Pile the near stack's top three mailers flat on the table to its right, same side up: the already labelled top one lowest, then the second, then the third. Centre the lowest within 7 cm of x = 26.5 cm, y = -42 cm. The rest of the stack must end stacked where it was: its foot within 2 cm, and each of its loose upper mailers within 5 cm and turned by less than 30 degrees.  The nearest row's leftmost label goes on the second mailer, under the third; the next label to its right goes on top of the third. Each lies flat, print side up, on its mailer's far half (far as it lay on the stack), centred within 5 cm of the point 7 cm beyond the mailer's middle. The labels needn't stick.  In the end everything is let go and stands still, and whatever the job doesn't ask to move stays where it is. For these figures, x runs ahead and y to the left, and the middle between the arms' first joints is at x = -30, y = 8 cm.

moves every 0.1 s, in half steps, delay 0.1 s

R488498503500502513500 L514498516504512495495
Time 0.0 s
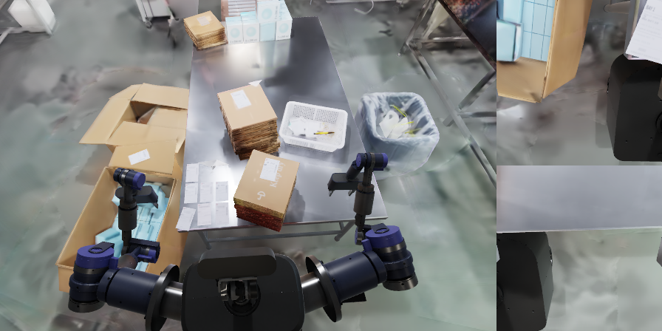C559 R604803391500600500600500501090e614787333 L366801377499600498600501506089e364787322

R481498502501504525500 L534500530508526488495
R465496503503506539489 L552498548511542481487
R453494506503506553489 L566496561515554478488
R446494507506506561488 L574494567518560477484
R441492507507508563490e462512477 L576494568519562476486
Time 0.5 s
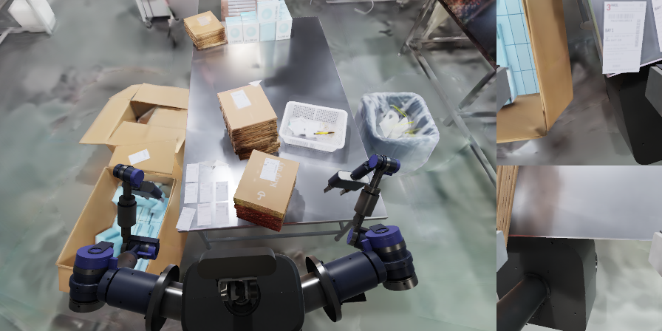C559 R594801394466594504594534498077e606788331 L377800389513599507595489469070e363786325

R443490508504508564488e464510478 L576494568521562475484
R443490508504506564490 L578492567523562476486
R441490507504508564489 L579492561527558477484
R443490508504508564491 L579492556529558476487
R445490509506508565488 L579494552533556478486
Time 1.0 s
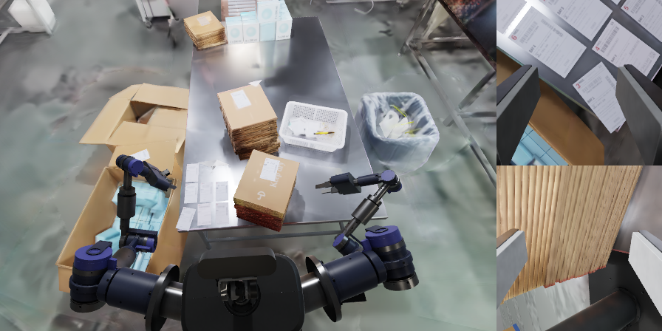C559 R577798396419557513557582496057e592790326 L397798407540591513557486419040e361782331

R443490508506506565490 L579492548535554479488
R447492508505506558491 L567494535531544482489
R452492508502506550492 L558494528528534485492
R460496505500504531500 L552496521526532488492
R466500506501502516500 L549496517524530487493
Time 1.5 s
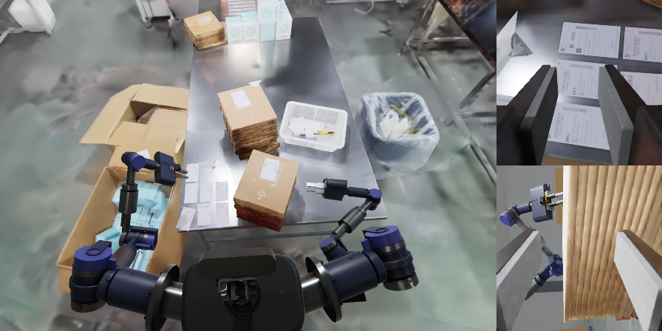C559 R562795399402508519507600499041e578790323 L413796419560578517516509402020e362781333

R483500503501500507500 L563496522534536485491
L576494526542542483493
R505502498 L580492523547542481500
R507502499 L582492520552540481500
R507502499e513506491 L582490515553536482491
